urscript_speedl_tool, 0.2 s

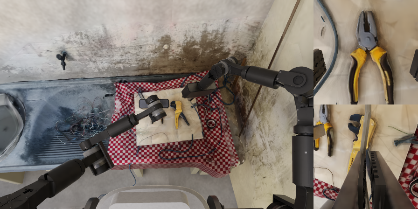R 151 1031 548, -28 96 7, 93 26 27, 5. L -26 1124 546, 4 94 33, 100 -4 -1, 80. Camera 1285, -2 89 45, 100 2 0

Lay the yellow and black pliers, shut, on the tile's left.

speedl(in_tool([0.000, 0.000, 0.000, 0.00, 0.00, 0.00]), a=5) # right
rq_move(254) # right
speedl(in_tool([0.003, -0.033, -0.022, -0.01, 0.00, 0.00]), a=5) # left
rq_move(0) # left
